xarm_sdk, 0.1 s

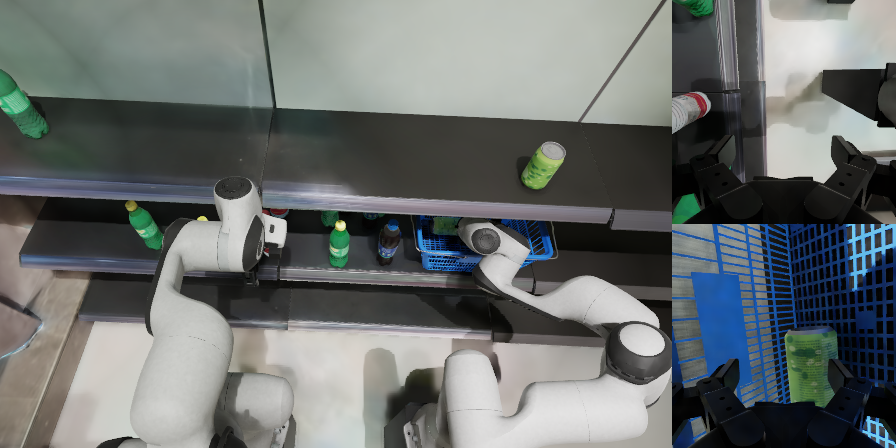R 630 -367 107, 68 -10 -73, -72 10 -68, 78. L 324 251 303, -1 0 -100, -100 -1 1, 85. Camera -137 47 1250, 54 1 -84, 5 -100 2
right.set_servo_cartesian([629.9, -366.7, 106.9, -136.9, -0.6, -98.1])
right.set_gripper_position(784)
left.set_servo_cartesian([323.8, 251.0, 302.9, 179.2, 0.2, -89.6])
left.set_gripper_position(850)

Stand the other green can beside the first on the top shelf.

right.set_servo_cartesian([631.6, -365.5, 102.3, -138.0, -1.8, -98.0])
right.set_gripper_position(786)
